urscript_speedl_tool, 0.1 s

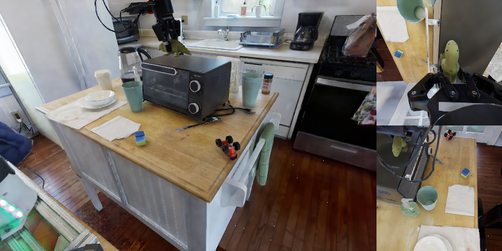R -69 139 801, 19 98 -11, 58 -2 81, 41. Camera 413, -2 54 84, 100 4 0

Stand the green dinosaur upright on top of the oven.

speedl(in_tool([0.033, 0.127, 0.096, 0.02, -0.02, 0.07]), a=5)
rq_move(252)
